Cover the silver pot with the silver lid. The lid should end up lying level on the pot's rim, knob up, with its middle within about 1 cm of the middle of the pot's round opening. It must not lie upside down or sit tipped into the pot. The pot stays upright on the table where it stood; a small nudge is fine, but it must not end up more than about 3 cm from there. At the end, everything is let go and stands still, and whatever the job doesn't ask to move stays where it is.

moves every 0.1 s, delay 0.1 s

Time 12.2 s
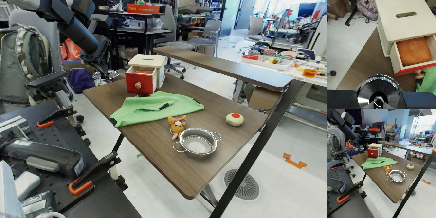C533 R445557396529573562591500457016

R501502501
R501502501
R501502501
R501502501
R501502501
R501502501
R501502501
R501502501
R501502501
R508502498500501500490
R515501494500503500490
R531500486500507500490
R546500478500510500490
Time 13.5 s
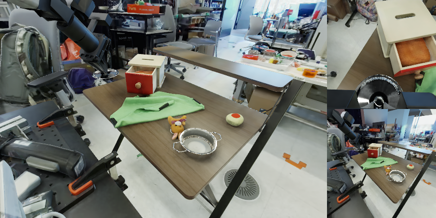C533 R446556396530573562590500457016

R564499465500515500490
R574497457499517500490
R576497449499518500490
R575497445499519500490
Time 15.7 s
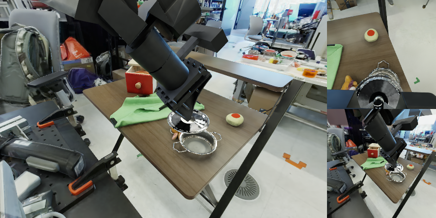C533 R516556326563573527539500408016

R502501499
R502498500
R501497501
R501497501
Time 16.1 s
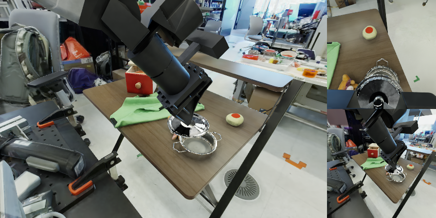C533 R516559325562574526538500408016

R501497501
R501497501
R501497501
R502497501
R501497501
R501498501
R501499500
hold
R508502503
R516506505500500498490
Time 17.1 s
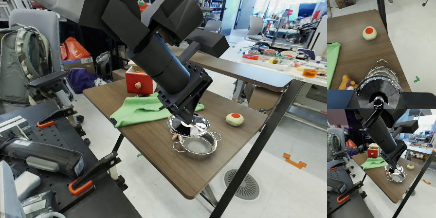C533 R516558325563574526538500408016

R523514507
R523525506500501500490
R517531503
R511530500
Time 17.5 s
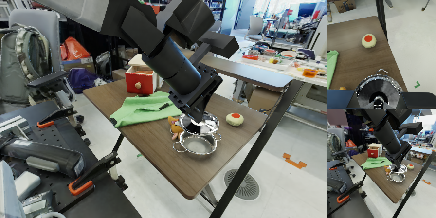C533 R523559328565571527538500408016

R504526499499501503490
R502521499499500502490
R501519500499500502490
R500519499499500503490
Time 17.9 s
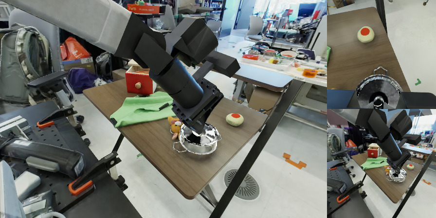C533 R524568328563574525538500407016

R499520499499500503490
R498519498499500503490
R498514498
R499510498
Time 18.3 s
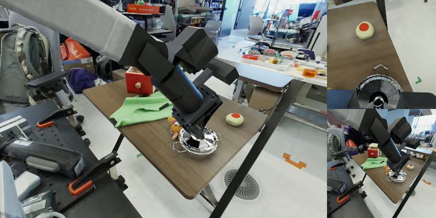C533 R524572328561575525538500407016

R499509498
R499509499
R499509499
R499509499
R499508499
R499506499
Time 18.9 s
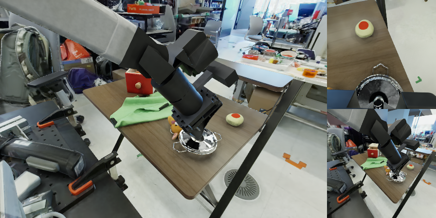C533 R524573327561576525538500407016

R500502499
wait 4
R499502500
R499502500
R498501500
R498501500
R498501500
R499500500500500500514
R500498501500500499512
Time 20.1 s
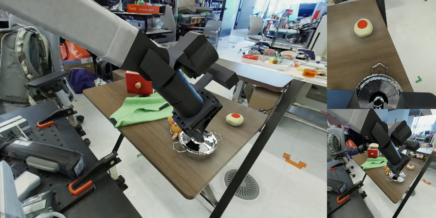C533 R524574327561576524537500407016

R502492502501500498512
R504487503501500497500
R506474503502500495500
R508460504503500492500
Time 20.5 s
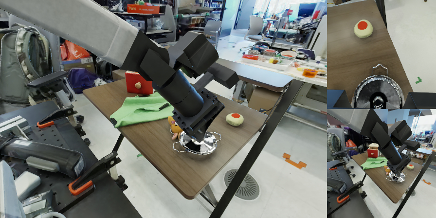C533 R525573327561575525537500407028

R503446502503500493516
R499431500502500494516
R485425495501500496529
R472426489500500499517
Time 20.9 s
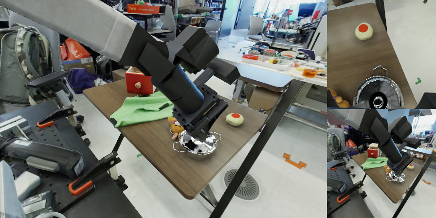C533 R525569327562574525537500407048

R465441486499500502523
R460464484497500506509
R466487487497500507507
R472499489496500508500
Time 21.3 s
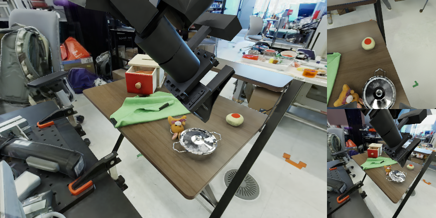C533 R520552325565571526537500407074

R479498492497500506500
R485490494498500504500
R487488496
R488488496
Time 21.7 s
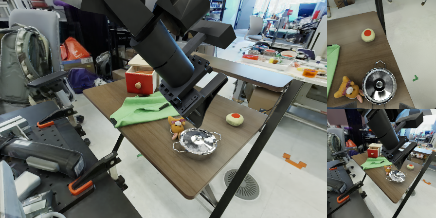C533 R516555324561575525537500407074

R490487497
R494486498
R497491499
R498498500
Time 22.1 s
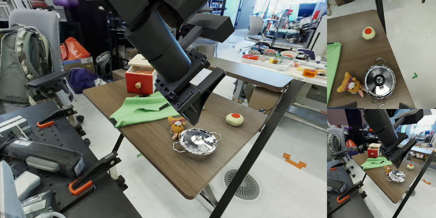C533 R514551323560576524537500407074

R499504500
R499506500
R500505500
R500505500
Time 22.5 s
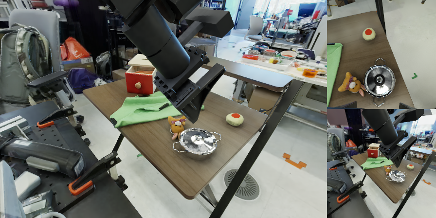C533 R514550323560576524537500407074

R500504500
R501503501
R501503501
R501502500
R501502500
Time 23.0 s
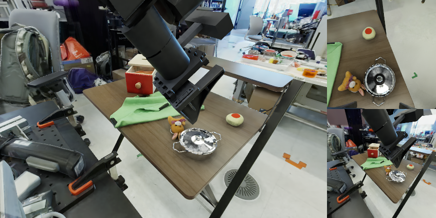C533 R514551323560576524537500407074

R501502500
R501502501
R501502501
R501502501
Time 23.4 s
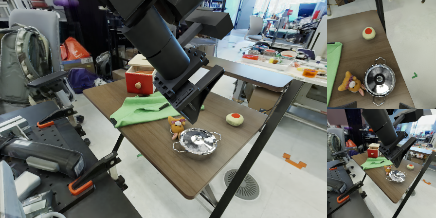C533 R514551323560576524537500407074

R501502500
R501502500
R501502500
R501502501
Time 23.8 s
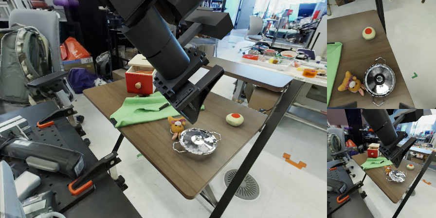C533 R514551323560576524537500407074

R501502501
R501502500
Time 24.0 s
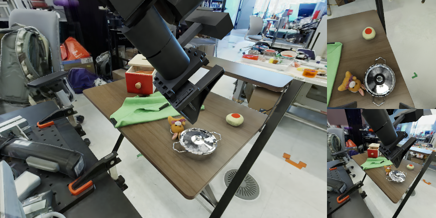C533 R514551323560576524537500407074

done
